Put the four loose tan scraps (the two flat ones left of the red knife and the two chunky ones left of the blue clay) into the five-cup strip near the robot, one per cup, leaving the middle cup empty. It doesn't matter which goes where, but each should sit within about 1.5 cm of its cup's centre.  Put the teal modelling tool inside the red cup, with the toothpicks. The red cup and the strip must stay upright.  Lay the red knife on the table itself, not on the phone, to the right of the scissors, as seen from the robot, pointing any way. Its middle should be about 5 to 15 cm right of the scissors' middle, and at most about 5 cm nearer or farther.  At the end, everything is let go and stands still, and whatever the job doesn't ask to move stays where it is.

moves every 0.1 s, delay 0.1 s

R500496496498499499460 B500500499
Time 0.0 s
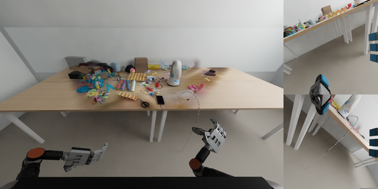C535 R621661364485569570401494484141e620633261 L393689337472538588596505528145e378639249 E500536

R500491492496499499460
R501490491496499499460
R500491491496499499460
R500490490495499499500
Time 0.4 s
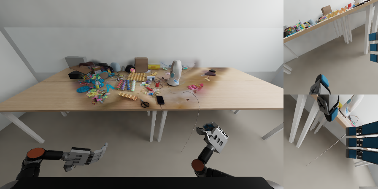C535 R621658360485574566402495483045e626633259 L393689337472538588596505528145e378639249 E500536

R500490490495499498493
R500494495498499499487
R500494495498499500500
R500491492496499499500
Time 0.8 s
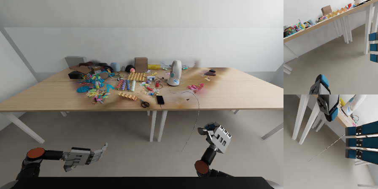C535 R621654357486578562402496482040e631633256 L393689337472538588596505528145e378639249 E500536

R500490491496499498500
R500490491496498499500
R500490490495498499500
R500490490495499498500
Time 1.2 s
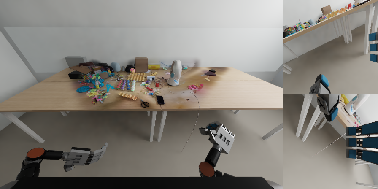C535 R621650353486582556402497480041e635632254 L393689337472538588596505528145e378639249 E500536

R500494495
R500495495498499500500
R500492492496499499500
R500490491496499499500
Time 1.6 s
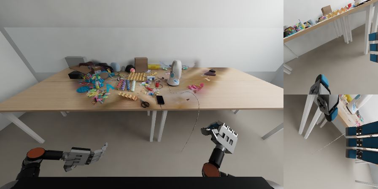C535 R621646350487585551402498479041e638631252 L393689337472538588596505528145e378639249 E500536

R500489491496499499500
R500490491495499498500
R500490491495499499500
R500494495
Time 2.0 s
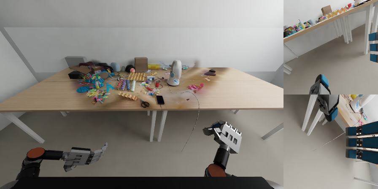C535 R621642346489589544403499478041e641631251 L393689337472538588596505528145e378639249 E500536

R500494495498499499500
R500491491496498498500
R499490491496498499500
R499491491496499499500
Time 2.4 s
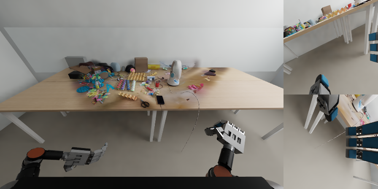C535 R621638343490591539403500476041e642630251 L393689337472538588596505528145e378639249 E500536

R500490491495499499500
R500490491495499499500
R500494495
R498493497498499499500
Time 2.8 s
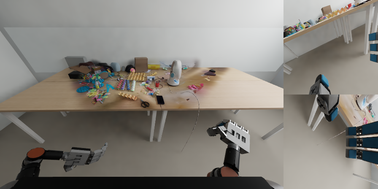C535 R621634339491594533403500474041e643630251 L393689337472538588596505528145e378639249 E500536

R498489495496499498500e493504497
R497488494495498499500e490505497
R497489493495498500500
R497488494495499499500
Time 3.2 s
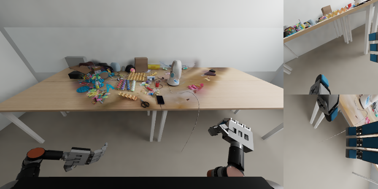C535 R620630337493596526404501472041e641631251 L393689337472538588596505528145e378639249 E500536

R498491497496499499500
R498491497497499500500
R498489494496499499500e473512487
R497488494495498499500e444521463
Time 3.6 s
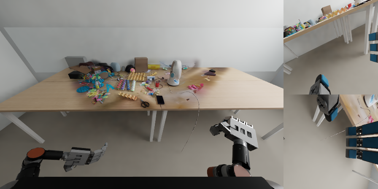C535 R619625335495598520404501471042e634632251 L393689337472538588596505528145e378639249 E500536

R497491493494499500500
R497491492494500500500e390502450
R497495494496500501500
R498497493496500503500e459481483
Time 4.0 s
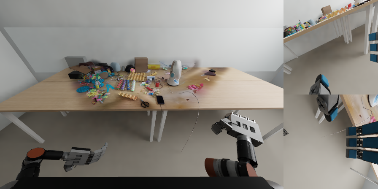C535 R618619333499599512405503468042e602636233 L393689337472538588596505528145e378639249 E500536

R498491493495499500500
R498486493494498499500 L500498500
R497486493494498499500
R497485493495498499500 L500503499
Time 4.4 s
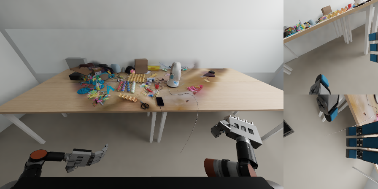C535 R617626331499600504406501467042e593637230 L392698338472537588596505528145e378642250 E500536

R498489496496499499500 L500506499
R499495498 L501508499
R499498500e507497499 L501511499
Re507497498 L500509499
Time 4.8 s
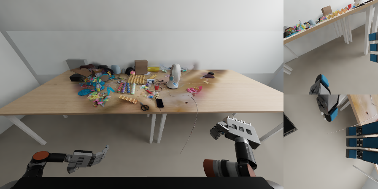C536 R616634325500600500406500466042e593643225 L392708332472538588596505529145e378647245 E500536

Re507497498 L500506500
Re507497498 L500504500
Re507497498 L500502500
Re507497498
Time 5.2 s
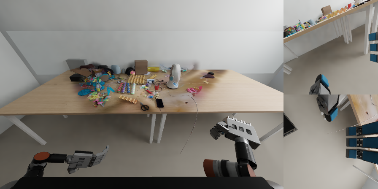C536 R616634325500600500406500466042e593643225 L392710332472538588596505529144e379647245 E500536

Re507497498
B505499505
B510499510
B515498514
B519498517
B520497519
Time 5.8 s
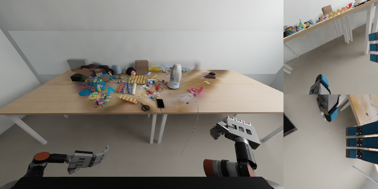C536 R617629327500600500406500465042e594638228 L393705333471538588595505529144e380643246 E500536

B521497519
B521497520
B521497520
B521497520
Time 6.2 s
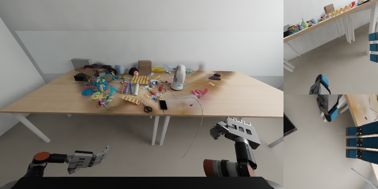C535 R617631326500600500406500466042e594640226 L393707332471538588596505529144e380645245 E500536

B521497521
B521496521
B521496521
B521496520
